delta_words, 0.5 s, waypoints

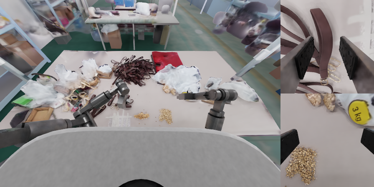R 381 644 415, -1 86 50, 100 1 0, 94. L -133 771 408, 1 100 0, -19 0 -98, 36. Base. Head 0 55. Camera 846, 1 82 58, 100 -1 0

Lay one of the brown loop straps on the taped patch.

R right 0 L down 24 near 1 tipaway 0 close 1 B500500500 E500499
